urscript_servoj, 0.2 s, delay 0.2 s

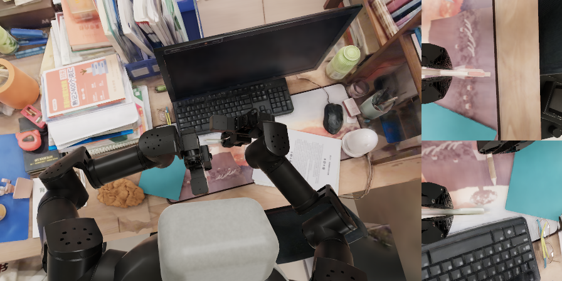R joints -29 -18 50 -96 36 41 81, 396 0 40, -6 38 -92, 99 14 0, 9. L joints -32 38 -62 -111 -39 -9 -87, 278 54 47, -14 -13 -98, -33 94 -8, 9. Camera 154 7 1118, 21 3 -98, 16 -99 0
servoj([-0.5143, -0.3208, 0.8698, -1.6828, 0.6205, 0.7216, 1.4124]) # right
rq_move(229) # right
servoj([-0.5555, 0.6707, -1.0787, -1.9423, -0.6878, -0.1560, -1.5254]) # left
rq_move(230) # left

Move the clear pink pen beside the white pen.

servoj([-0.6199, -0.2838, 0.9147, -1.4583, 0.5564, 0.4698, 1.3943]) # right
rq_move(255) # right
servoj([-0.4726, 0.6404, -1.0215, -1.9865, -0.7614, 0.1626, -1.5199]) # left
rq_move(255) # left
